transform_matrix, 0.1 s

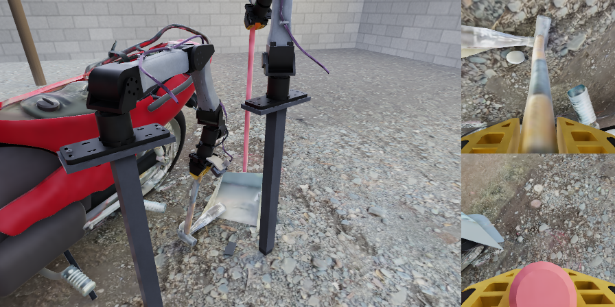R 380 -474 779, 70 -25 -67, -35 -94 -1, 23. L 225 -83 297, 9 28 -96, -38 90 22, 22. Camera -531 367 853, 69 -55 -47, -62 -78 0
right matrix: 0.621 -0.349 0.702 0.380 -0.243 -0.937 -0.252 -0.474 0.745 -0.014 -0.667 0.779; gripper: 0.023
left matrix: -0.919 -0.383 0.088 0.225 -0.347 0.896 0.276 -0.083 -0.185 0.223 -0.957 0.297; gripper: 0.022

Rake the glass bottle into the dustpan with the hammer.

right matrix: 0.621 -0.347 0.703 0.380 -0.241 -0.938 -0.250 -0.474 0.746 -0.014 -0.666 0.779; gripper: 0.000
left matrix: -0.908 -0.411 0.087 0.226 -0.387 0.899 0.205 -0.126 -0.162 0.152 -0.975 0.303; gripper: 0.000
